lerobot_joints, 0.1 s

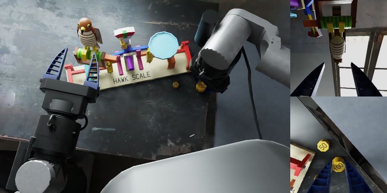R joints -44 -48 45 -89 -60 84 12, 366 -223 24, -1 0 -100, -88 -48 1, 28. L joints -6 45 -41 -125 120 -30 4, 436 88 251, 92 -40 -1, 40 92 2, 60. Camera 126 7 869, 28 -7 -96, -23 -97 0
{"right_j1.pos": -44.0, "right_j2.pos": -47.9, "right_j3.pos": 44.9, "right_j4.pos": -89.5, "right_j5.pos": -59.8, "right_j6.pos": 84.2, "right_j7.pos": 12.0, "right_grip.pos": 27, "left_j1.pos": -5.8, "left_j2.pos": 45.1, "left_j3.pos": -40.8, "left_j4.pos": -125.1, "left_j5.pos": 120.4, "left_j6.pos": -30.1, "left_j7.pos": 3.7, "left_grip.pos": 59}

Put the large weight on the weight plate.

{"right_j1.pos": -45.3, "right_j2.pos": -50.3, "right_j3.pos": 43.0, "right_j4.pos": -93.6, "right_j5.pos": -62.0, "right_j6.pos": 87.5, "right_j7.pos": 13.9, "right_grip.pos": 0, "left_j1.pos": -5.8, "left_j2.pos": 45.1, "left_j3.pos": -40.8, "left_j4.pos": -125.1, "left_j5.pos": 120.4, "left_j6.pos": -30.1, "left_j7.pos": 3.7, "left_grip.pos": 60}
